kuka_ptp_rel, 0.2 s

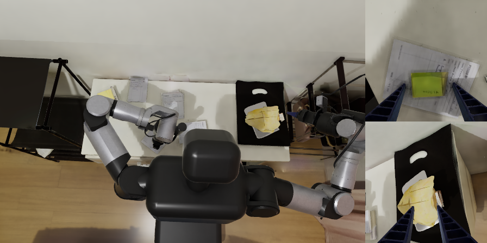R joints 13 -72 -41 -95 -108 82 -86, 341 -451 133, 54 41 -73, -7 -85 -53, 38. L joints -93 59 -86 -137 82 87 -84, 241 166 15, 8 25 -97, 95 -31 0, 79. Camera -40 56 1189, 30 0 -96, 3 -100 1

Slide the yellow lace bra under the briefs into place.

R: PTP_REL {A1 0.00, A2 -0.02, A3 0.02, A4 0.00, A5 0.00, A6 0.03, A7 0.05}
R: GRIP(38.1)
L: PTP_REL {A1 -0.01, A2 0.04, A3 -0.06, A4 0.06, A5 0.06, A6 0.11, A7 0.08}
L: GRIP(80.4)
